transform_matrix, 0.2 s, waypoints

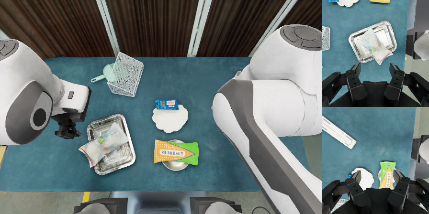R 342 -231 305, -1 1 -100, -100 1 1, 70. L 324 248 285, -5 -1 -100, -100 6 5, 63. Camera 138 -15 843, 39 0 -92, -1 -100 0
right matrix: -0.010 -1.000 -0.012 0.342 -1.000 0.009 0.012 -0.231 -0.012 0.012 -1.000 0.305; gripper: 0.070
left matrix: -0.055 -0.997 -0.051 0.324 -0.998 0.056 -0.008 0.248 0.011 0.050 -0.999 0.285; gripper: 0.063

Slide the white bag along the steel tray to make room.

right matrix: -0.011 -1.000 -0.015 0.364 -1.000 0.011 0.002 -0.209 -0.002 0.015 -1.000 0.286
left matrix: -0.143 -0.988 -0.057 0.332 -0.989 0.145 -0.040 0.251 0.047 0.051 -0.998 0.262; gripper: 0.060
